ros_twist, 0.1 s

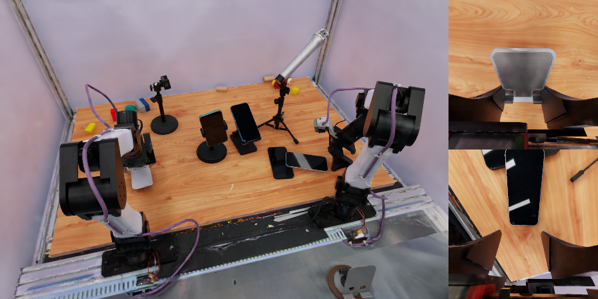R 184 -358 51, 20 49 -85, 93 -36 0, 85. L 287 291 66, 57 5 -82, 9 -100 0, 66. Camera -403 163 779, 69 -16 -70, -23 -97 0

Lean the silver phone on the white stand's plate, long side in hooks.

right_twist: {linear: {x: -0.003, y: -0.001, z: -0.002}, angular: {x: 0.00, y: 0.00, z: 0.00}}
right_gripper: {position: 0.086}
left_twist: {linear: {x: 0.010, y: 0.000, z: -0.064}, angular: {x: 0.02, y: -0.06, z: -0.01}}
left_gripper: {position: 0.026}
